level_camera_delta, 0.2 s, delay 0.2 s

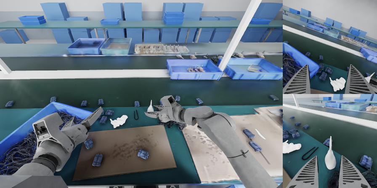R 63 561 472, -55 58 60, 74 1 67, 71. L -240 407 320, -2 37 93, 94 -31 14, 119. Base. Camera 596, 0 67 75, 100 0 0

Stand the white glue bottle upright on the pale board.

R496504504500500500501 L500500500 B500500500
